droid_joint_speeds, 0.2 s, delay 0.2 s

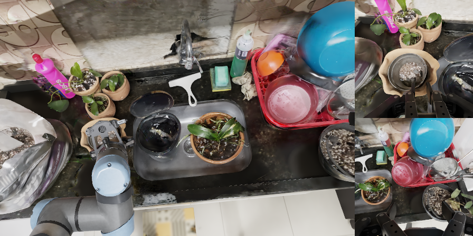R joints -73 -54 -113 -78 81 15, 373 -373 414, 45 -3 -89, 0 -100 3, 87. L joints -86 -71 -148 -18 106 -13, 394 275 175, 51 32 -80, 39 -91 -11, 25. Camera 154 6 895, 41 7 -91, 3 -100 -7

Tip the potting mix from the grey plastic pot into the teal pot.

[0.00, 0.00, 0.00, 0.00, 0.00, 0.00, 0.00, 0.04, -0.08, 0.04, 0.06, -0.05, 0.09, 0.71]
